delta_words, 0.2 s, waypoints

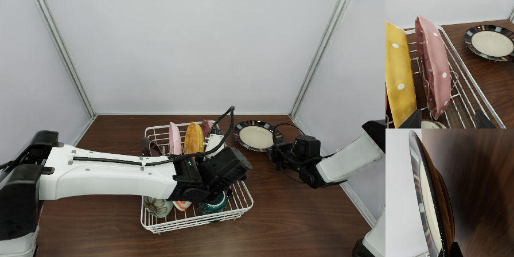R 325 537 513, -23 44 86, 11 90 -43, 4. L 71 420 364, 21 46 86, 97 -3 -22, 55. Camera 582, 0 63 77, 100 0 0

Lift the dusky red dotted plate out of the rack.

R right 1 down 16 near 1 tipnear 1 cw 1 close 4 L tipaway 0
